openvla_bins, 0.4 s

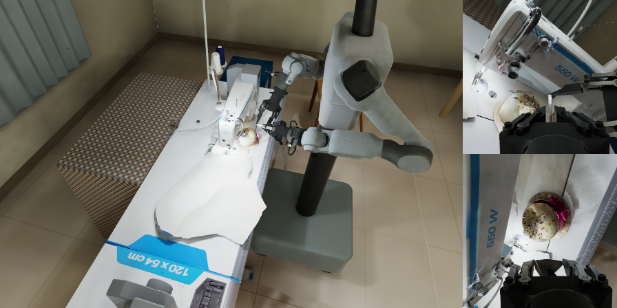R 145 -142 1406, -43 81 41, 90 31 32, 49. L 151 -130 1390, -66 -25 71, 33 -94 -3, 16. Camera 1068, 0 -69 -73

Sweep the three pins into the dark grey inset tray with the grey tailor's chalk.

128 128 128 128 128 128 86 128 128 130 127 128 128 36
